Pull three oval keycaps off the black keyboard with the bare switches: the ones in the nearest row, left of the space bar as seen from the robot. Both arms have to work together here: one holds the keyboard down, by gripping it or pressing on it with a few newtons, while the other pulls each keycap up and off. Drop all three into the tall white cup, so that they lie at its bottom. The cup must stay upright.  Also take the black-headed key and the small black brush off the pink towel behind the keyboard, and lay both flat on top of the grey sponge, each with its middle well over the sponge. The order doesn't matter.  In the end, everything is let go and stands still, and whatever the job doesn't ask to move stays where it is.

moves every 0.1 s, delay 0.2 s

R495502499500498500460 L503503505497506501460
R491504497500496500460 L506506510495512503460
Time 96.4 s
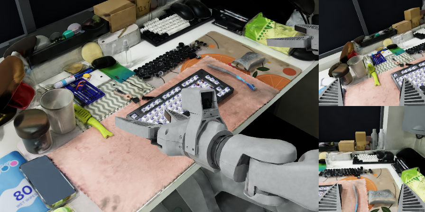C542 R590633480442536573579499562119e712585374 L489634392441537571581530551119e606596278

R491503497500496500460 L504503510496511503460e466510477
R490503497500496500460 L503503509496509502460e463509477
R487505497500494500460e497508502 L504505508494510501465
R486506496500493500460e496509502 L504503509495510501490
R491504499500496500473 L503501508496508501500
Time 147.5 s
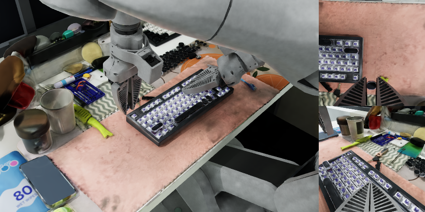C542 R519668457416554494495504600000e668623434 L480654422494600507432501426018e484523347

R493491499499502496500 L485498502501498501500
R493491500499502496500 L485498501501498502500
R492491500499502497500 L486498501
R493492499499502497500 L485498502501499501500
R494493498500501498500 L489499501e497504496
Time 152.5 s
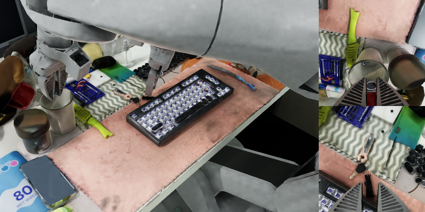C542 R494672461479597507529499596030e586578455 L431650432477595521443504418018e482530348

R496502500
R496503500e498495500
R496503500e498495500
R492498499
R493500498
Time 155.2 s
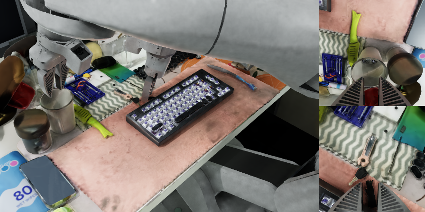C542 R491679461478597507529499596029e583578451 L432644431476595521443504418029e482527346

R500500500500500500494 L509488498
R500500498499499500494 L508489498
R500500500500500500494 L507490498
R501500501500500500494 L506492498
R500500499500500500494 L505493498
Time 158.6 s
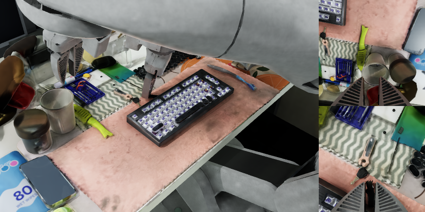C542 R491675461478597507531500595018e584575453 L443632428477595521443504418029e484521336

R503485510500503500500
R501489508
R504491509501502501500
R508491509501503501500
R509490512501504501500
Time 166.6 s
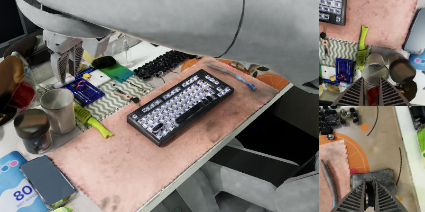C542 R578668510486597519582501558018e661547475 L443632428477595521443504418029e484521336

R503503505
R503504504
R504505504
R503505505
R503505505
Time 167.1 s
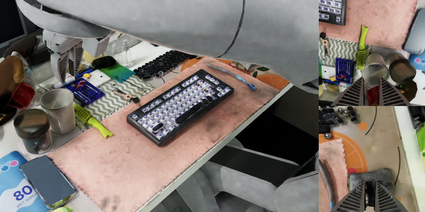C542 R580669510486597518582500558018e661547475 L443632428477595521443504418029e484521336

R502503505
R501501505
R501500505
R501500505
R501500505
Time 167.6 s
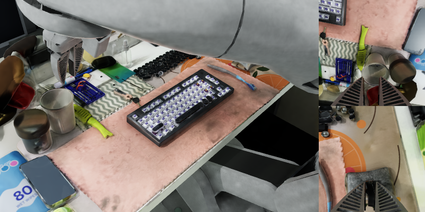C542 R580671510486597518582500558018e661548475 L443632428477595521443504418029e484521336

R500500505
R500500503
hold
hold
hold
hold
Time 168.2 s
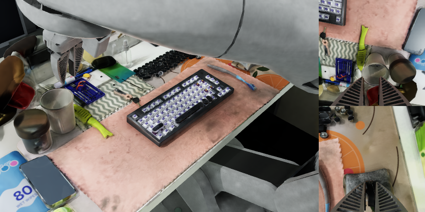C542 R581671512487597519581500558018e661548475 L443632428477595521443504418029e484521336

R500500500500501500514
R500500500500501500509
hold
hold
hold
hold
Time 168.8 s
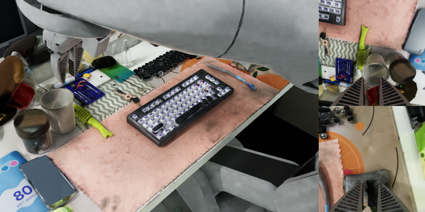C542 R581671512487597520582500558028e661548475 L443632428477595521443504418029e484521336

R497494498500499500500
R495488498
R496490499500498500500
R493492497500497500508
R489492495500497501508
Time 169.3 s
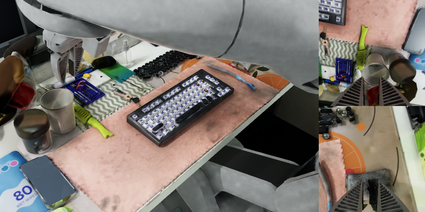C542 R580669511487597519581500558027e661547475 L443632428477595521443504418029e484521336

R486491494500497501505
R486492493
R487492493500497500500
R490493495
R489495495501497500500
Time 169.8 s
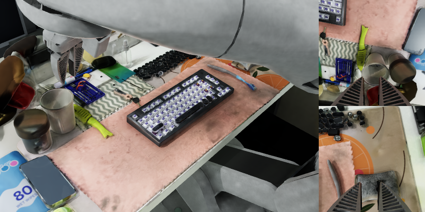C542 R575665509485597519579500561034e659546475 L443632428477595521443504418029e484521336

R487497494501497500500
R486499494501497500500
R486500493
R486500492500498500500e492503503
R486500492500497501500e493504502
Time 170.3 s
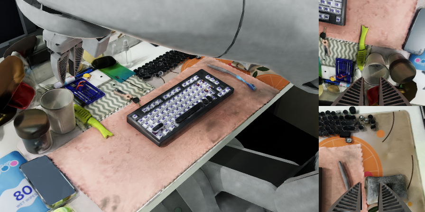C542 R569664506484597519577500564034e655544476 L443632428477595521443504418029e484521336

R489502492500497500500
R490500494
R488500494500498500500
R487500493500497500500
R486500493
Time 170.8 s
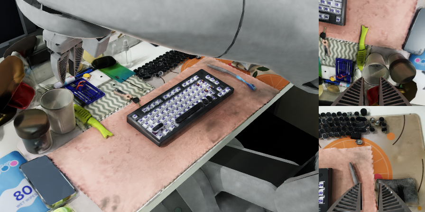C542 R563664502483597519574500567034e651545477 L443632428477595521443504418029e484521336

R485500493500497501500
R485500493
R485500493500497500500
R486501493
R489501494500498500500
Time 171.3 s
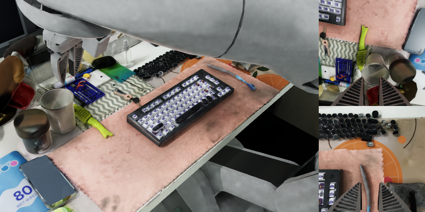C542 R556664499482597518571500570034e646544478 L443632428477595521443504418029e484521336

R488500494501498501500
R486500493501497501500
R486500492500497500500
R486500494500497500500
R486501492
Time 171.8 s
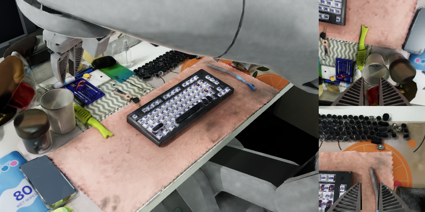C542 R550664496481596518569500573034e641544479 L443632428477595521443504418029e484521336

R486501491500497500500
R486500492500497501500
R488500493
R487500494500498500500
R486500493500497500500
